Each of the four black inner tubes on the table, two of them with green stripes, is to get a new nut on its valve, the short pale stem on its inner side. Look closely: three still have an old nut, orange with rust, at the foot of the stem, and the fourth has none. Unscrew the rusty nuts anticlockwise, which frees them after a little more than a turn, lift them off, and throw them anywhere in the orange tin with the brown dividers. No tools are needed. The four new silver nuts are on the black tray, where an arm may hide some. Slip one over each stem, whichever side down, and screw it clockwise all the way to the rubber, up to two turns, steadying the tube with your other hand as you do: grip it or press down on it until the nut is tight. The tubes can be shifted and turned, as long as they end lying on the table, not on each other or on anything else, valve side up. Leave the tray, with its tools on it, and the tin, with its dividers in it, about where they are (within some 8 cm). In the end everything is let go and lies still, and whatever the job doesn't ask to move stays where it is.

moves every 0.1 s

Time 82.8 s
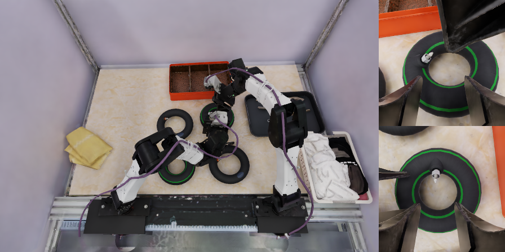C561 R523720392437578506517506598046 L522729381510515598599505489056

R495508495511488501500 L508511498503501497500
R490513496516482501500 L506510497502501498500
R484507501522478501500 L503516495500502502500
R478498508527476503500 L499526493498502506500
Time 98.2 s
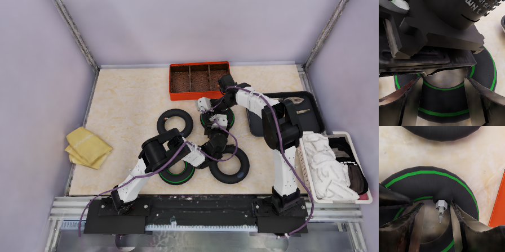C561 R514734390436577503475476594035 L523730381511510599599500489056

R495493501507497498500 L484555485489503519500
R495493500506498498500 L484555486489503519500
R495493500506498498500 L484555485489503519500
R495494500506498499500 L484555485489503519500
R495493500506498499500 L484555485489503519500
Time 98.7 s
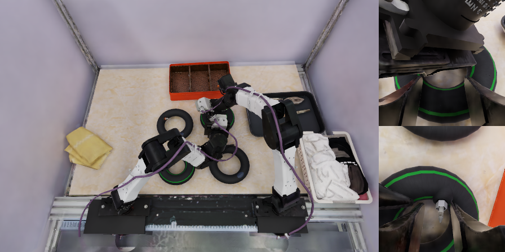C561 R514734390436577503475475593035 L523730381511510599599500489056

R495493500506498499500 L484555486489503519500
R495493500506498499500 L484555485489503519500
R495493500506498498500 L484555486489503519500
R496494500505498499500 L484555485489503519500
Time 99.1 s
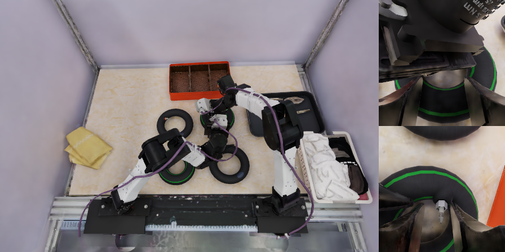C561 R514734390437578505474473593035 L523730381511510599599500489056

R496493501504498500500 L484555485489503519500
R496494500502498501500 L484555485489503519500
R496494500 L484556486489503519500
R497494500 L484555486489503519500
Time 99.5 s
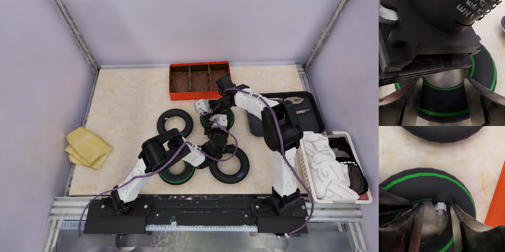C561 R513734390438578506473471592035 L523730381511510599599500489056

R499495501 L485555485489503519500
R501496501 L485555485489503519500
R501496501 L485555486489503518500
R501497501 L485555485489503519500
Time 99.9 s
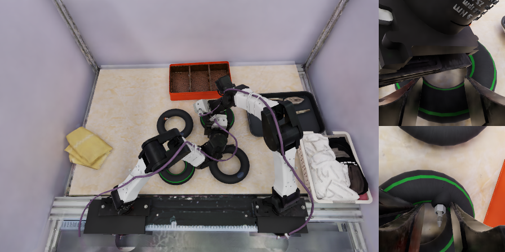C561 R512734390438578506472470591035 L523730381511510599599500489056

R502497501 L485555485489503518500
R502497501 L485555485489503519500
R502497501 L485555485489503519500
R501497500 L485555485489503519500
R500497500 L485555486489503519500
R501498500 L485555486489503519500
L485555485489503519500
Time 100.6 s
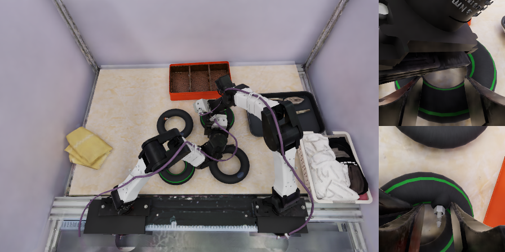C561 R512733389436577505472471591035 L523730381511510599599500489056

R502500501 L485556485489503519500
R502500501 L485555485489503518500
R502500501 L485555485489503518500
R501500502 L485555485489503518500
R500500502502501499500 L485555485489503519500
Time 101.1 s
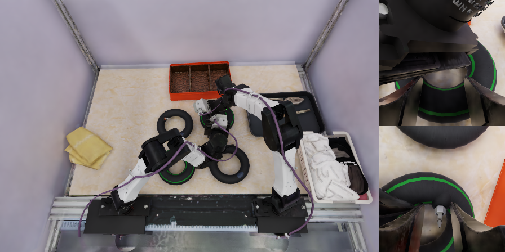C561 R512733389437577505472471591035 L523730381511510599599500489056

R500500503502501499466 L485555486489503519500
R500500502502501499466 L485555485489503519500
R501502500500501499478 L485555485489503519500
R501504499500501498489 L485556485489503519500
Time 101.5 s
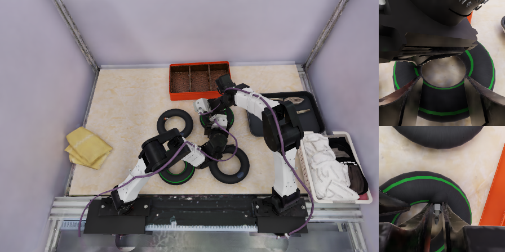C561 R512732390436577506472469591013 L523730381511510599599500489056

R501504499500501498489 L485555485489503519500
R501504499500501498489 L484556485489503519500
R502504501490513499490 L484556486489503519500
R502504503480524501490 L484556485489503519500
R501503505472534502490 L484555485489503519500
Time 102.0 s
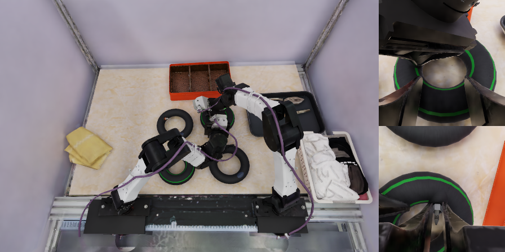C561 R512732390437577508482476595013 L524730381511510599599500489056

R499503505466539504490 L484555486489503519500
R498503504463541505490 L483555486489503519500
R500500500500500500490 L483556486489503519500
R500500500500500500490 L484555486489503519500
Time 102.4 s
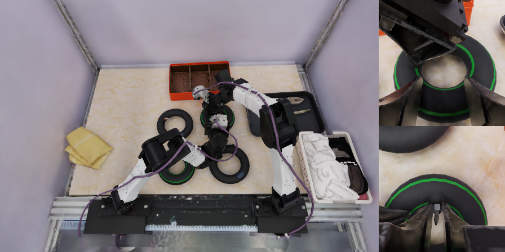C561 R512732391438578508507496600013 L524730381511510599599500489056

R500500500504495500490 L483556486489503519500
R501501501 L483556486489502519500
L483555486489502519500
R499502501492508501490 L483556486489503519500
R497504501483517503490 L483555486489503519500
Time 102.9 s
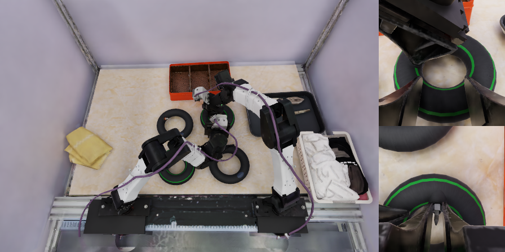C561 R512732391438578508508496600013 L524730381511510599599500489056

R497504503476526504490 L483555486489502519500
R497504503471531505490 L483556486489502519500
R498504503469534506490 L483555486489502519500
R498504503468535506490 L483555486489502519500
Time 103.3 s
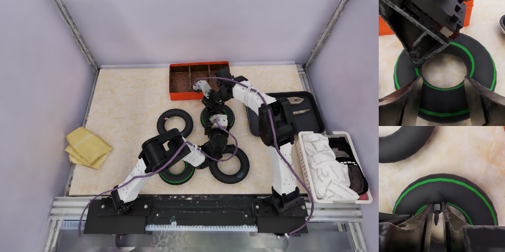C561 R513732392439579508534517592013 L524730381511510599599500489056

R498505503468536506490 L483555486489502519500
R499505503467536507490 L483555486489502519500
R499505502467536507490 L483555486489502519500
R499505502467536507490 L483555486489502519500
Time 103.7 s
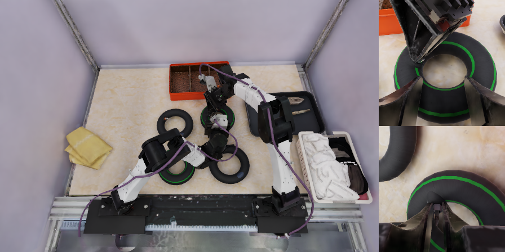C561 R513732393440579508561539569013 L524730381511510599599500489056

R500506502462543508490 L483555486489502519500
R500500500500500500490 L484556486489503518500
R500500500500500500490 L484556486489503518500
R498500500505493499490 L484555486489503518500
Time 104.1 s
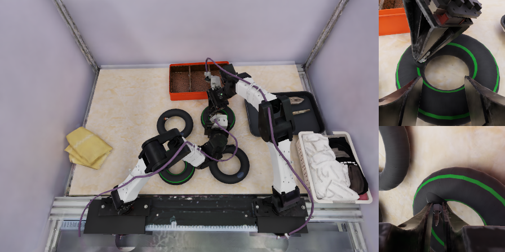C561 R514732394440579509570548552013 L524730381511510599599501489056

R500501501503497500490 L484556486488503518500
R500500501503497500490 L484556486488503518500
R500500501503497500490 L488541489492502514500
R500500501503497500490 L492527493495501509500
R500500501503497500520 L496514497497501505500
R500500501503497500520 L500501500500500501500
R505495500503497500518 L500495498
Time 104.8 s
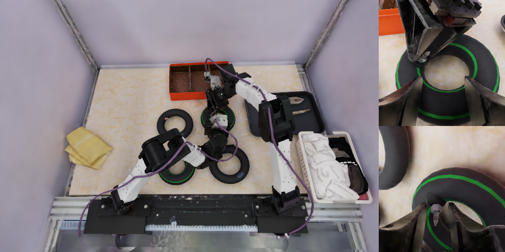C561 R514733394440579509569547555030 L524730381511510599599501489056

R508489499 L499488495
R515474495500501500500 L494473490499503502500
R520463490498503501500 L489459485498505502500
R504455482495509503500 L472446479498509501500
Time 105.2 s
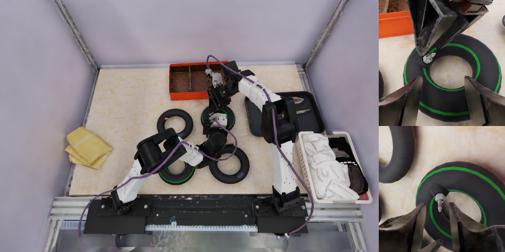C561 R517725394439579511569545557031 L521725379512512599599503488056

R485453476493514505500 L460441476498513500500
R456470471491517506500 L444455476497515500500
R436489470488519507500 L436471480496516502500
R423509477488521507515 L429490485495516504494
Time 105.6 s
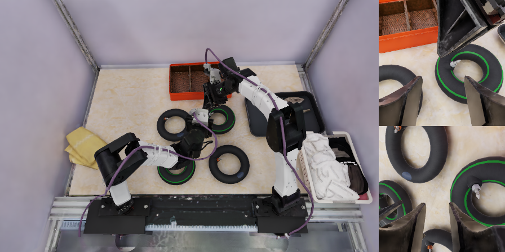C561 R506713385436576516572550549033 L503709373523513597597500477056

R422520486488524507515 L429502486494518505494
R432523498491525506511 L433510485494520505500
R440526507492525506500 L436514485495522505500
R453533513492522505500 L448521487496522504500
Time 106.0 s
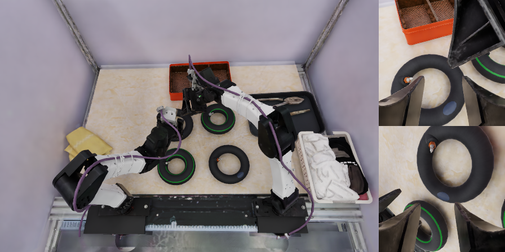C561 R485713381435572522574557535045 L477709372531518593595499469051

R463541515491519503500 L460528488496522504500
R474539515493516502500 L481534491496522504500
R479532514495513502500 L496534494497520503500
R483523512497510502500 L508524496500518501500
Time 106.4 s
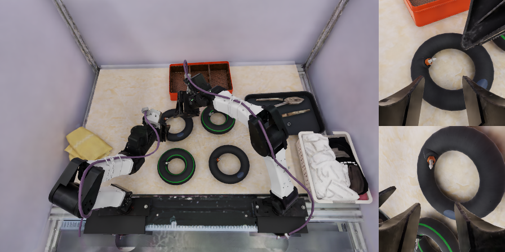C561 R479720383436572526577559524045 L465720372540527587591499458051

R487520510497507502500 L512516498503514500500
R490521507497506501500 L511504498505511499500
R492521506496505500500 L507496499507507499500
R493520505497504500500 L504494499506505499500
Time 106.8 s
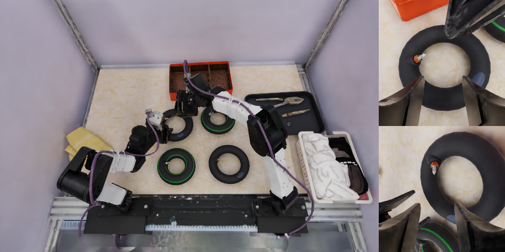C561 R478720384435571528576561522045 L468724372548528583587498451051

R493520504496504499500 L503494498505504499500
R493520504497503499500 L502498497504503500500
R494519503497503499500 L501499497503503500500
R495510502 L501499497503503500500
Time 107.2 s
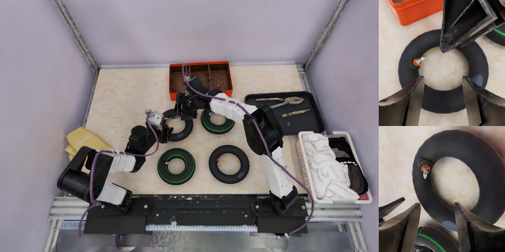C561 R477726384438574526578560518045 L468723372549526583586498449051

R496498503 L500499497503502501500
R497492503 L500499498
R499492503
R500494501
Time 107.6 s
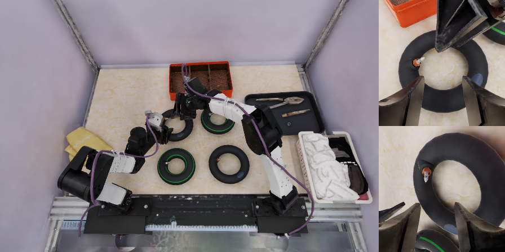C561 R476726385437573528578561517045 L468722372550524583585500448051

R501496500
R501496500
R501497500
R501496500
R501497500
R501497500
R501497500
R501497500
R501497500
R501497500
R501497500
R501497500
R501497500
R501498500
R501498500
R501498500
R501498500 L499508500499501500500
R501498500 L498516499499503499500
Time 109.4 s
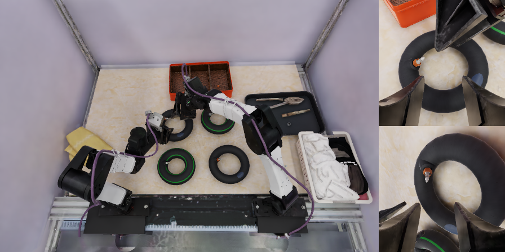C561 R476726385437572528578561518045 L468724371550525583585500448051

R496498499498504502500 L497521499499504499500
R492498499496509505500 L498517500502506498500
R488498499493513507500 L502505503506505497500
R485498498492515508500 L505501504507505497500
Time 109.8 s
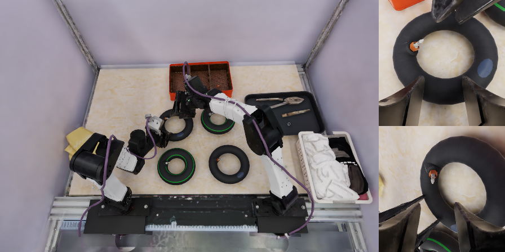C561 R474723386436571531576564511045 L466732371552527581584498446051

R483508498489516509500 L503506498502504499500
R484518499485517508500 L500512494498503500500
R484526502483518508500 L497520488493501502500
R484533505481519508500 L495527484490501503500
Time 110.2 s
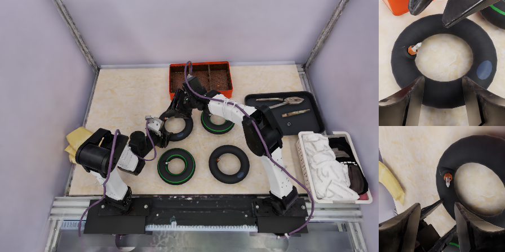C561 R470720387435568534570571494045 L467732371554524581583499445051

R487536503485514505500 L495527485489501504500
R487541502485512504500 L494533482487500505500
R487540501486511503500 L493537480485500505500
R487537501487510503500 L492541478483500506500
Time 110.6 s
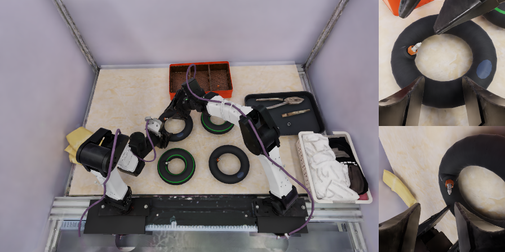C561 R468724388435568534565573478045 L467732371554523581583500445051

R488536501488509503500 L491544477482500506500
R488533502491506502500 L492543477481500506500
R488531503494504501500 L492543477481500506500
R487531503496503500500 L492543477481500506500
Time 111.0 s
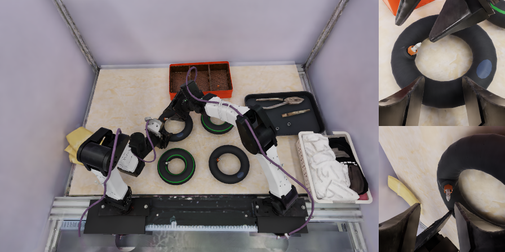C561 R467726389435568534561573470045 L467732371554523581583500445051

R488530502496502499500 L492543477481500506500
R489532501496501499500 L492543477481500506500
R490532500497501499500 L492543477481500506500
R493532499496501498500 L492543477481500506500
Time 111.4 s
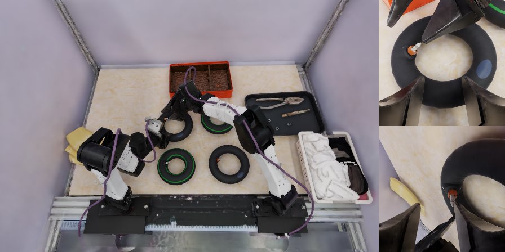C561 R465727390435567535560574470045 L467732371554523581583500445051

R494531498496501498500 L492543477481500506500
R494530498496501498500 L492543477481500506500
R495530497496501498500 L492543477481500506500
R495530497496501498500 L492543477481500506500
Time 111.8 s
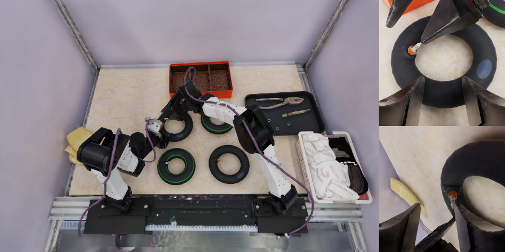C561 R464727390435567535560574470045 L467732371554523581583500445051

R496530497496501498500 L492543477481500506500
R496528497497500498500 L492543477481500506500
R498519498 L492543477481500506500
R499507500 L492543477481500506500
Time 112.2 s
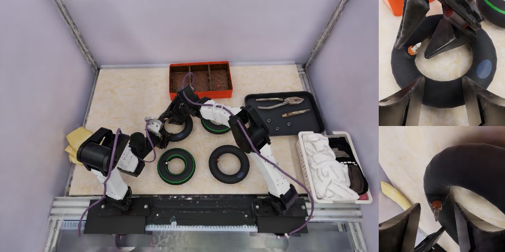C561 R463735389436570532562571467045 L467732371554523581583500445051

R500498502 L492543477481500506500
R500496502 L492543477481500506500
R501497501 L492543477481500506500
R501498500 L492543477481500506500
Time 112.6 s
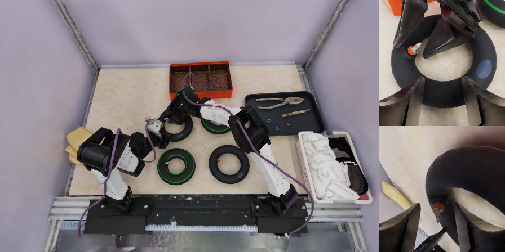C561 R463735389436569533561572468045 L467732371554523581583500445051

R502498500 L492543477481500506500
R502498500 L492543477481500506500
R502498500 L492543477481500506500
R502499500 L492543477481500506500
R502498500 L492543477481500506500
R501498500 L492543477481500506500
R501499500 L492543477481500506500
L492543477481500506500
L492543477481500506500
L492543477481500506500
L492544477481500506500
L492543477481500506500
R501499499500500500460 L491547475479500506500
R501499499500500500460 L490551472477499507500
R500498499508490494467 L488555469476499508500
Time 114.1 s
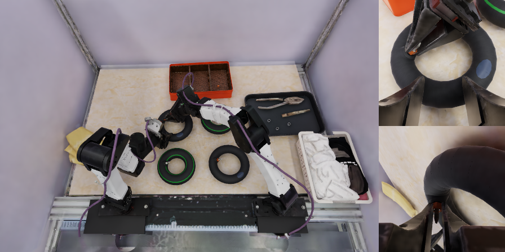C561 R463735389436570533562572468011 L466732371554522581583500445051

R499496500517480489490 L487558467475499508500
R498494500531467483490 L488557468475499508500
R495494501541457479490 L488557469475499508500
R494495502547450477490 L488558469474499508500
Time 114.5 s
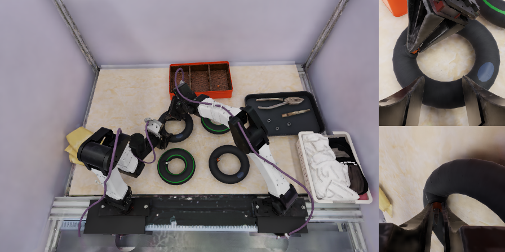C561 R463734389438572532575566496011 L466732370554522581583501444051

R494495501550446476490 L488558469474499508500
R494496500552445476490 L488558470474499508500
R494497500552444476490 L488558470474499508500
R494497498553443475490 L488558470474499508500
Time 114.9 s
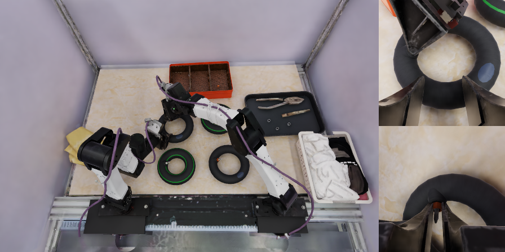C561 R463734388438571532569531565011 L467732370555522581583501444050

R493496497553443475490 L488557470474499508500
R493495497548449477490 L488557470474498508500
R495496497543455480490 L488557470474498508500
R497496498530470487490 L488557470474498508500
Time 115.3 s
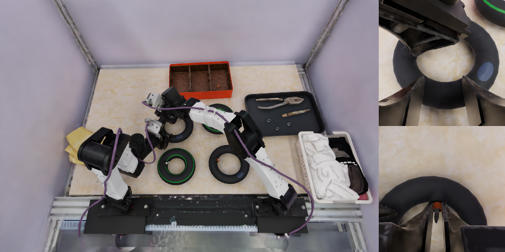C561 R461734387438572532531486594011 L467732370555522581583501444050

R497496500519481493490 L488557470474498508500
R497496501510490497529 L487557471474498508500
R497496501506495499529 L487557471474498508500
R498496501504497500526 L487557471474498508500
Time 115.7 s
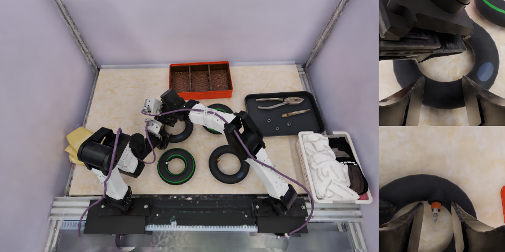C561 R461734387438572532519475595038 L467732370555522581583501444050

R497496500503498501500 L488557470474498508500
R497496499 L488557470474498508500
R498496499 L488557470474498508500
R497495499 L488557471474498508500
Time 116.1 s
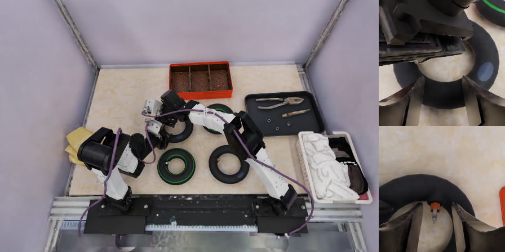C561 R461734387438571532518473595039 L467732370555522581583501444050

R496495500491509506500 L488557471474498508500
R496497501482519510500 L487557471474498508500
R497498503467534517500 L487557471474498508500
R498498506456545522500 L488557470474498508500
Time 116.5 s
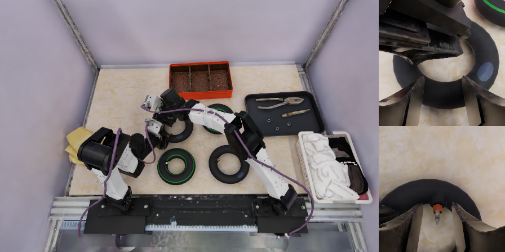C561 R460731387436569534535487593039 L467732370555522581583501444050

R500504506447553526500 L488557470474498508500
R506515506441556526500 L488557470474498508500
R509526502437558526500 L487557471474498508500
R506529499435558527500 L487557471474498508500
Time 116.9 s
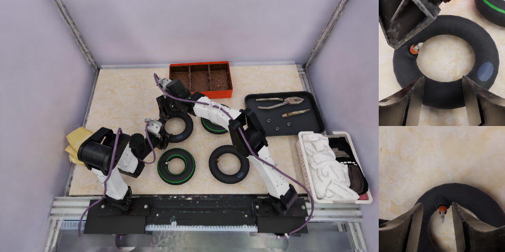C561 R461727390435567537572538558039 L467732370555522581583501444050

R504531495435557527500 L488557470474498508500
R503532493435557528500 L488557470474498508500
R502526496443552525496 L488557470474498508500
R501517500450547523500 L487557471474498508500
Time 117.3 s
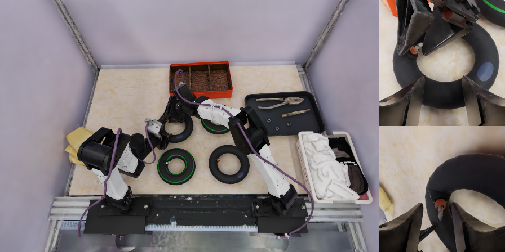C561 R463735387438572532572568488037 L467732370555522581583501444050

R498505504467533518500 L487557471474498508500
R498499506480521512500 L488557470474498508500
R499497506489512508500 L488557470474498508500
R500496505493507505500 L488557470474498508500
